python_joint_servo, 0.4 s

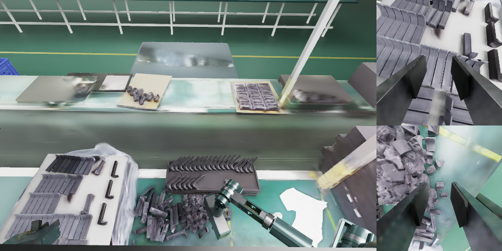R joints -80 85 39 -78 11 81 119, 315 -117 100, 0 -1 -100, -94 -33 1, 30. L joints -40 -95 77 -119 -18 30 8, 283 554 179, 64 8 -76, 21 -97 7, 34. Torso joints 392. Base. Camera 109 2 1003, 66 0 -75, 1 -100 1
right.servo_j([-1.398, 1.479, 0.679, -1.362, 0.191, 1.411, 2.080])
right.gripper.move(0.030)
left.servo_j([-0.695, -1.651, 1.336, -2.077, -0.312, 0.517, 0.137])
left.gripper.move(0.034)
torso.move(0.392)
base.move(0.000, 0.000, 0.000)

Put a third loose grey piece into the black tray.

right.servo_j([-1.404, 1.487, 0.656, -1.357, 0.183, 1.404, 2.147])
